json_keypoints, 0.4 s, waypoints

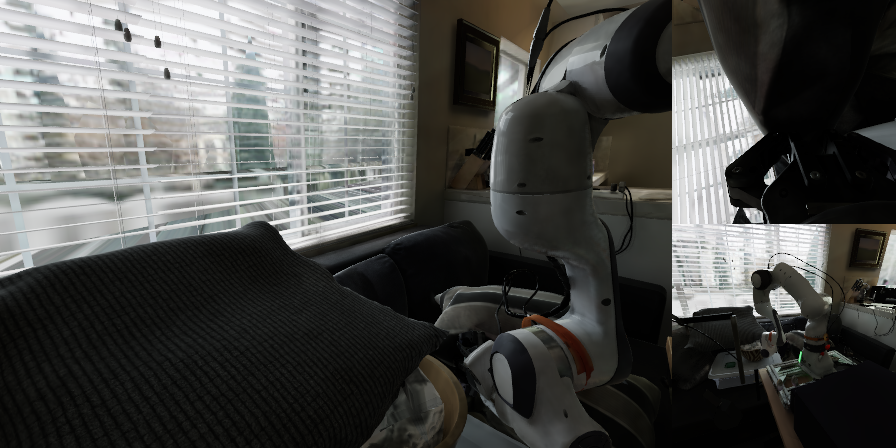R 476 20 -59, 75 -63 -19, -1 27 -96, 26. Camera 217 695 376, 66 -72 -20, -74 -67 -2
{"arm": {"points": [385.7, 96.2, -36.2, 476.2, 14.1, -36.8, 475.6, 26.8, -81.5]}}

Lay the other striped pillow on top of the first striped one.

{"arm": {"points": [384.8, 95.9, -41.2, 475.1, 7.2, -25.5, 475.9, 35.6, -107.1]}}
